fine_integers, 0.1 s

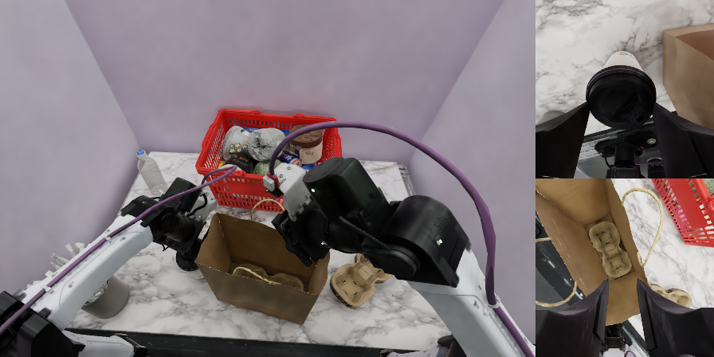R 196 -66 380, 45 54 -71, 81 -58 7, 36. L 264 200 150, 29 -11 -95, -37 -93 0, 77. Camera -42 -24 833, 64 3 -76, 5 -100 1
19640,-6611,37972,-23595,-12490,-10087,3615,26433,20048,14982,29907,-5775,4806,7725

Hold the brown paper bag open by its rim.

19713,-9627,37747,-25842,-9447,-11479,3568,26419,20022,14988,29899,-5791,4814,7446
